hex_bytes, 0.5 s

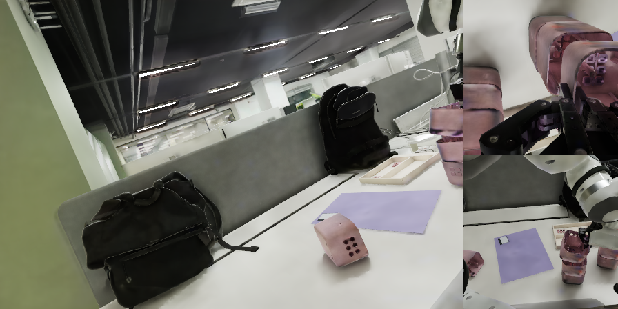R 701 181 707, -29 95 13, -94 -26 -24, 4. Camera 399, -3 7 100, 93 36 0

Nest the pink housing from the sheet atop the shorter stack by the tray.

7DD81E80C8E38E5804FFF
